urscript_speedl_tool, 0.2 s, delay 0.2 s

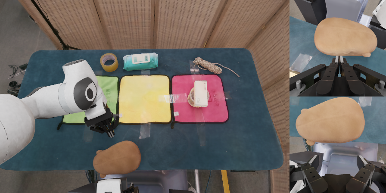R -101 686 -89, -1 97 25, 100 -1 8, 78. L -155 697 113, 24 80 -55, -92 0 -40, 1. Camera 829, -1 93 37, 100 1 0

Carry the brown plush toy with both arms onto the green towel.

speedl(in_tool([0.000, 0.000, 0.000, 0.00, 0.00, 0.00]), a=5) # right
rq_move(21) # right
speedl(in_tool([0.000, 0.000, 0.000, 0.00, 0.00, 0.00]), a=5) # left
rq_move(254) # left
